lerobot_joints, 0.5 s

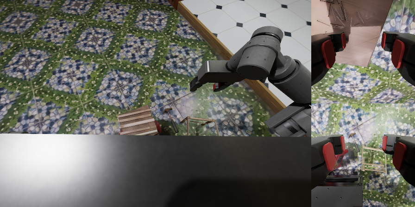R joints 146 -82 32 96 40 -109 -116, 560 -263 302, 28 0 -96, 0 -100 0, 106. L joints -71 -62 97 -71 -28 58 69, 202 661 -89, -14 3 -99, -92 -36 12, 106. Torso joints 435. Base. Camera 137 -2 984, 43 0 -90, 1 -100 1
{"right_j1.pos": 146.5, "right_j2.pos": -81.9, "right_j3.pos": 32.4, "right_j4.pos": 96.3, "right_j5.pos": 39.8, "right_j6.pos": -109.4, "right_j7.pos": -116.3, "right_grip.pos": 100, "left_j1.pos": -70.7, "left_j2.pos": -62.3, "left_j3.pos": 96.7, "left_j4.pos": -70.9, "left_j5.pos": -28.1, "left_j6.pos": 58.4, "left_j7.pos": 68.5, "left_grip.pos": 100, "t1.pos": 435.4, "forward.pos": 0.0, "left.pos": 0.0, "turn_left.pos": 0.0}

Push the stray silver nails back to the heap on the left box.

{"right_j1.pos": 146.5, "right_j2.pos": -81.9, "right_j3.pos": 32.4, "right_j4.pos": 96.3, "right_j5.pos": 39.8, "right_j6.pos": -109.4, "right_j7.pos": -116.3, "right_grip.pos": 100, "left_j1.pos": -70.7, "left_j2.pos": -62.8, "left_j3.pos": 97.1, "left_j4.pos": -71.8, "left_j5.pos": -27.3, "left_j6.pos": 59.0, "left_j7.pos": 67.5, "left_grip.pos": 99, "t1.pos": 435.4, "forward.pos": 0.0, "left.pos": 0.0, "turn_left.pos": 0.0}
